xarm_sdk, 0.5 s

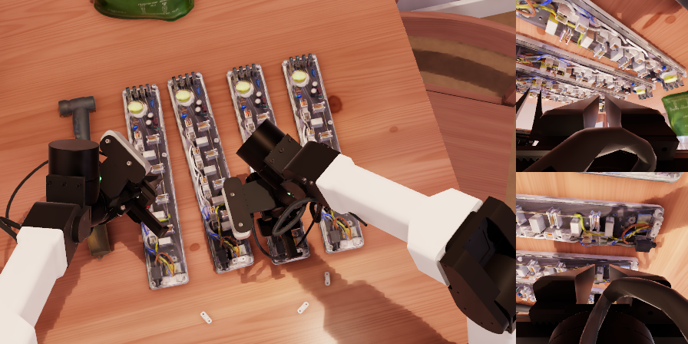R 304 -40 65, 6 30 -95, -100 -5 -8, 19. L 378 105 103, 34 -57 -75, 85 52 -1, 7. Camera 29 30 1113, 31 -7 -95, -23 -97 0
right.set_servo_cartesian([303.6, -40.0, 64.9, -175.0, 17.0, -85.8])
right.set_gripper_position(178)
left.set_servo_cartesian([378.3, 104.6, 103.1, -179.1, 41.3, 122.2])
left.set_gripper_position(67)

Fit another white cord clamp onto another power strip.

right.set_servo_cartesian([245.7, -52.2, 69.7, -175.0, 10.7, -73.5])
right.set_gripper_position(189)
left.set_servo_cartesian([379.7, 103.2, 107.2, -179.6, 42.0, 122.0])
left.set_gripper_position(62)
